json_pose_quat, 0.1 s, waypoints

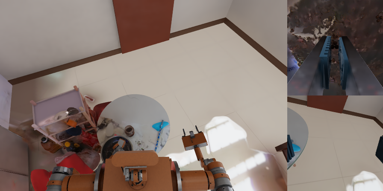R 391 -382 258, 94 2 -35, 13 -95 29, 88. L 289 182 71, 14 6 -99, -90 42 -10, 8. Camera -81 -42 1470, 55 1 -83, -3 -100 -2
{"right": {"position": [0.391, -0.382, 0.258], "rotation": [0.082, 0.811, 0.137, 0.563], "gripper": 0.088}, "left": {"position": [0.289, 0.182, 0.071], "rotation": [0.074, -0.538, 0.840, -0.011], "gripper": 0.008}}

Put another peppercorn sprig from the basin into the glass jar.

{"left": {"position": [0.353, 0.155, 0.114], "rotation": [0.051, -0.541, 0.839, -0.011], "gripper": 0.003}}
